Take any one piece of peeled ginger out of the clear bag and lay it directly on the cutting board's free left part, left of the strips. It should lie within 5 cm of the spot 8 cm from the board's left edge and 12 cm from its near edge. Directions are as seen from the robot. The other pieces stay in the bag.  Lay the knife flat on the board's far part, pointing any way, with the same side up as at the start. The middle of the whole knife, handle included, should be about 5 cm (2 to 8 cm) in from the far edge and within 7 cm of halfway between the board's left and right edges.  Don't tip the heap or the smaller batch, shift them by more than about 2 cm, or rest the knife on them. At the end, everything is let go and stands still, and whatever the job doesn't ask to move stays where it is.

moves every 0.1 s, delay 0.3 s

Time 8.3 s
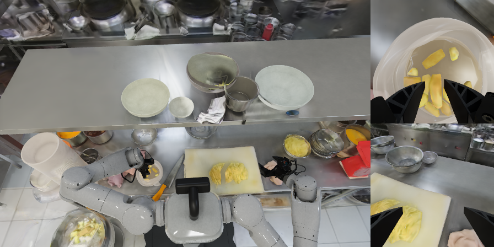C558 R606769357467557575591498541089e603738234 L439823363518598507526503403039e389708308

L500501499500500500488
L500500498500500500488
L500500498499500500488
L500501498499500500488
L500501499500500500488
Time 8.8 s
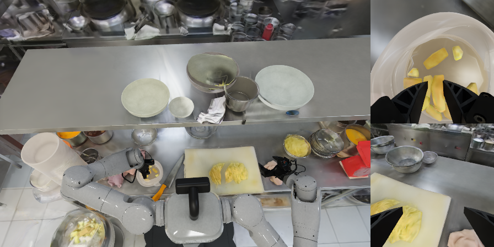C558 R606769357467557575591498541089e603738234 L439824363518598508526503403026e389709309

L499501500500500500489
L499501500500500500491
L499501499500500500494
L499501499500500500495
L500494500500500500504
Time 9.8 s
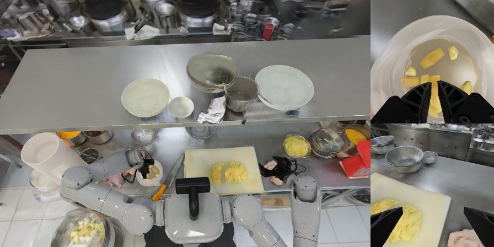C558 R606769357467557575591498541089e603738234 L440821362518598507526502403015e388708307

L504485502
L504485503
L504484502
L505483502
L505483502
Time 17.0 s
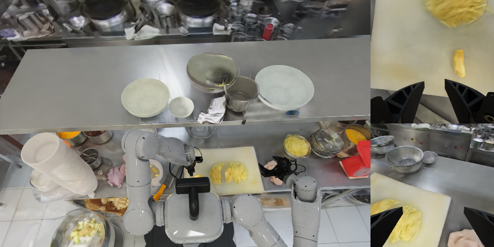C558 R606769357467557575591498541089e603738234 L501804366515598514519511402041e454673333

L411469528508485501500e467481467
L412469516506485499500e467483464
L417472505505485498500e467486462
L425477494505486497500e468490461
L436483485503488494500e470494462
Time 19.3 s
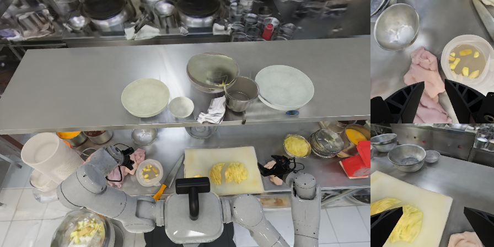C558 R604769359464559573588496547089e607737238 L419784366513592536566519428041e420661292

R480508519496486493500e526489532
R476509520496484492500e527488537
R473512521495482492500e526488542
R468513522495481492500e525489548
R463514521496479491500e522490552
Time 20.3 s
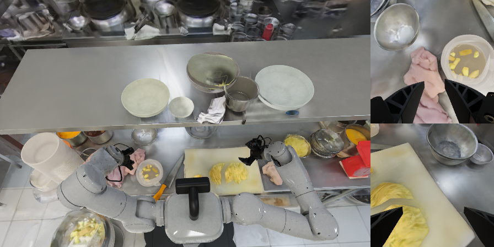C558 R575781377451579536543486589089e627728279 L419784366513592536566519428041e420661292

R438522506497475494500e489503568
R435523501497475494500e482505567
R432522496498475495500e476508564
R431520491499475496500e470510560
R430519486499475497500e465512556
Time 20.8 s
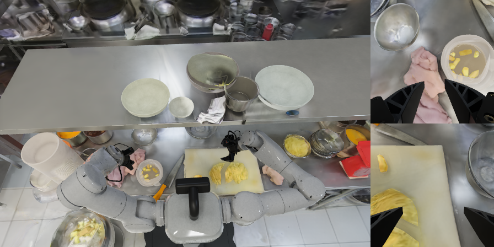C558 R545792381452587511499487599089e623728312 L419784366513592536566519428041e420661292

R430518481500476497500e460514551
R432516476500477498500e457515545
R433514471500478499500e455516539
R436512469500479500500e453516534
R439509466500480501500e453516528
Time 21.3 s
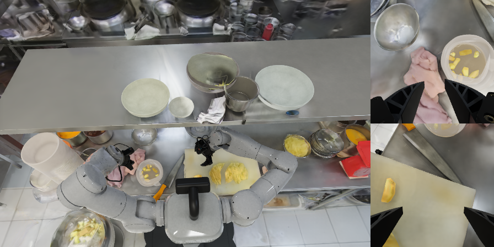C558 R511802372458590490456489589089e605734339 L419784366513592536566519428041e420661292

R443507465501482501500e454515522
R448504464501483502500e456514518
R453502464500485502500e459512513
R459501467500487502500e462511510
R465500470500488502500e466509507
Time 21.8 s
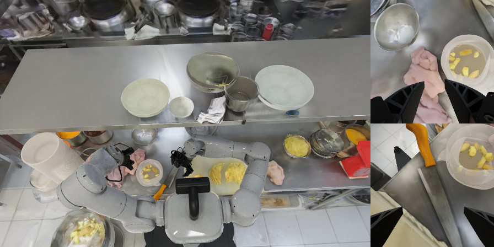C558 R481807355463590478429488569089e582741353 L419784366513592536566519428041e420661292

R471499474501490502500e472507504
R477499479501492501500e477506502
R484499484500495501500e483505501
R490499491e491502500
R496500497e497501500
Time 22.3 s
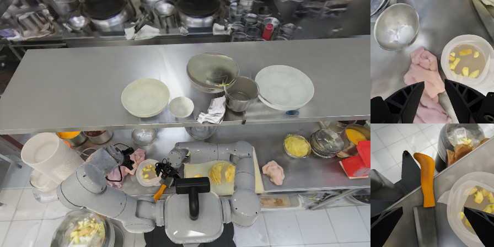C558 R465807340465589471417485553089e567745356 L419784366513592536566519428041e420661292

hold
hold
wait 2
R498505498500499500463
R497510495500499499463
R498513493499500499477
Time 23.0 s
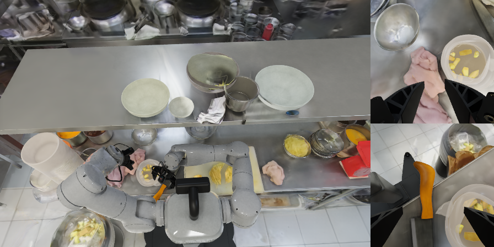C558 R463807337465589470416485552089e563747356 L419784366513592536566519428041e420661292

R497514493499500499495
R497514494
R497513494499500499500
R498514494
R498512495499500499500
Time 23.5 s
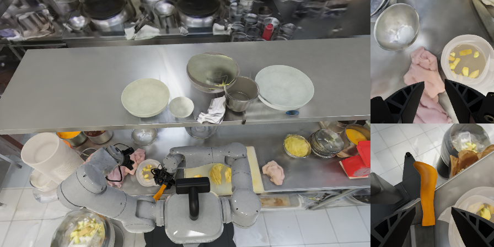C558 R461812334466589469416486552053e561749355 L419784366513592536566519428041e420661292

R498512494499500498500
R497512494
R497513493
R498514494499500499500
R498514494
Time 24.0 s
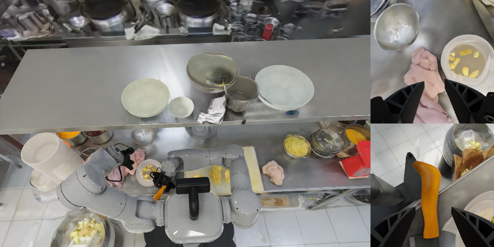C558 R460818331468589468415488552053e558752354 L419784366513592536566519428041e420661292

R497513494499500499500
R497513493499500498500
R497511494
R499506497500500499460
R500502499500500500460
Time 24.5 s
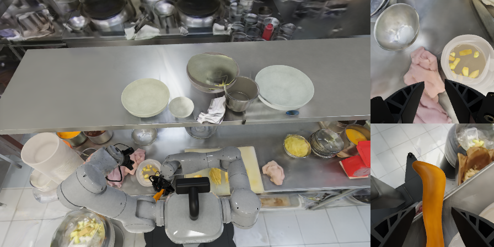C558 R458825328470589467415491553053e556755353 L419784366513592536566519428041e420661292

R500501500500500500461
R500501500500500500465
R501501500500500500465
R501501500500500500465
R498497497500497500490
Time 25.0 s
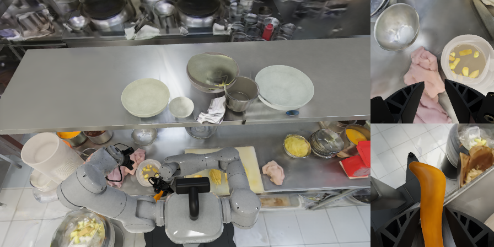C558 R458826328470590467415491553035e554756353 L419784366513592536566519428041e420661292

R496493494500494500490
R498488496501496500490
R501485501502499500490
R504483501
R504483501501500499490
R503488501
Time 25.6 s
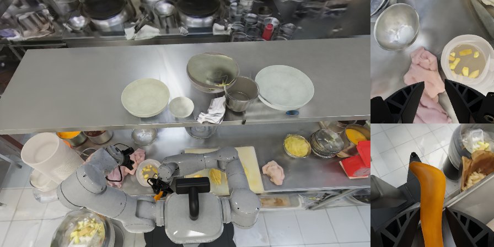C558 R458823326472590467413491548035e553754353 L419784366513592536566519428041e420661292

R504488502501499500490
R508487501502499499490
R509486503
R509486502501498500490
R506490502
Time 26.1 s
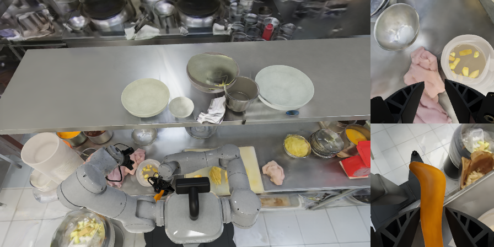C558 R461818327474591469413491548035e555751355 L419784366513592536566519428041e420661292

R502494501
R501496500
R500497500
R499497499
R499497499
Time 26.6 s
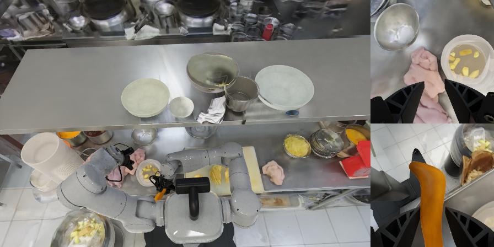C558 R463815328475592470412491547035e557748356 L419784366513592536566519428041e420661292

R500497500
R500498500
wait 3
R501498504500502500490e503501500
R503495518499509502490e515506497
R509493538497518504490e531514492
R520493557496526505490e544519486
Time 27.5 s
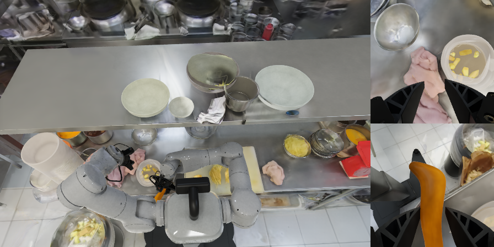C558 R463813328474592470412491547035e560749355 L419784366513592536566519428041e420661292

R536495571495531505490e554519480
R555499580496535504490e559517473
R573504582497537501490e560514467
R587506575498536499490e556509463
R594507563500533497490e550503462
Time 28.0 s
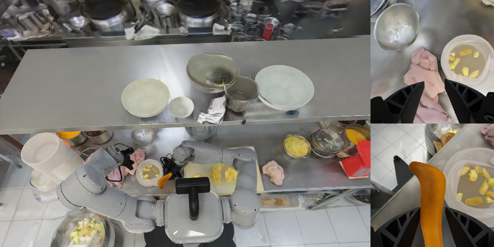C558 R476810357455587480443490581035e579755348 L419784366513592536566519428041e420661292

R590506549501528495490e542498466
R573504533501521495490e530496473
R546502518500512497490e517497484
R519502506500505499490e507498493
R505501502
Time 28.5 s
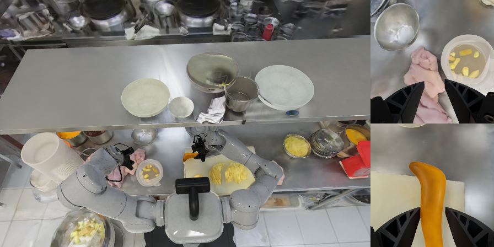C558 R518812388455589505492490599035e602758333 L419784366513592536566519428041e420661292

hold
R501502499
R500502499
hold
R500507499
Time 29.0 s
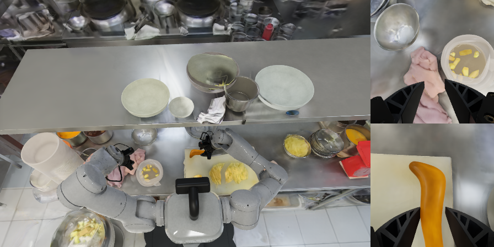C558 R523812390456590507496490599035e605757330 L419784366513592536566519428041e420661292

R500513500
R501516500
R501511500
R501506500
R500504501
R500503501500500500517
R500502501500500500517
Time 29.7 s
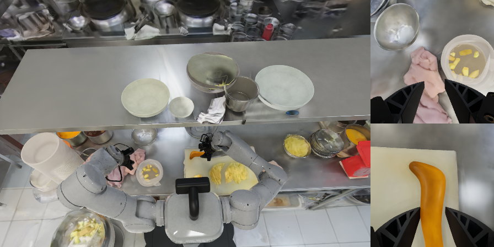C558 R523817389456589507496491599035e605758329 L419784366513592536566519428041e420661292

R501502500500500499514
R501502500
hold
hold
hold
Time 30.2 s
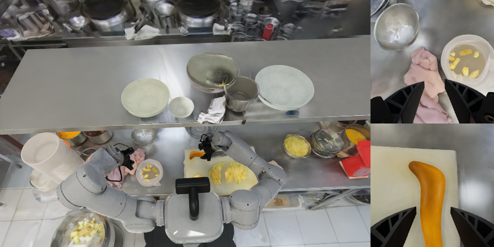C558 R523818390456590507496490599050e605758329 L419784366513592536566519428041e420661292

R501494500
R502488500
R502485500
R503485500
R502484500
R502484500
R502484500
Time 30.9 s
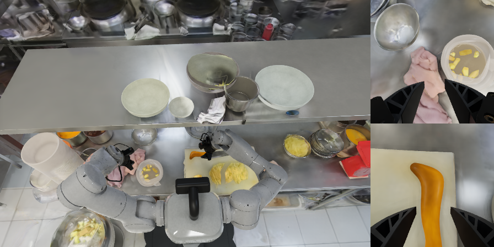C558 R524813389457590507496491599050e606757330 L419784366513592536566519428041e420661292

R503484499
R502490500
R500496500
hold
hold
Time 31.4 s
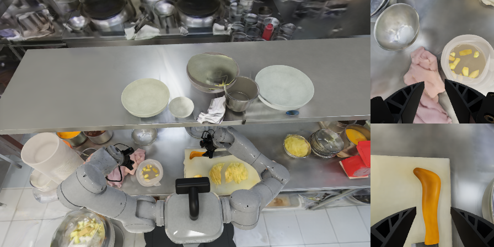C558 R525807390457590507496490599050e607754330 L419784366513592536566519428041e420661292

hold
hold
hold
hold
hold
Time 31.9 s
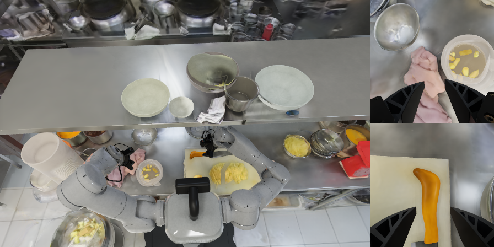C558 R525807389457590507496490599050e607754330 L419784366513592536566519428041e420661292

hold
hold
hold
hold
hold
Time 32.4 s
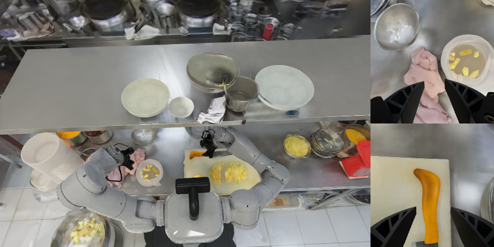C558 R525806389456590507496490599050e607754330 L419784366513592536566519428041e420661292

done
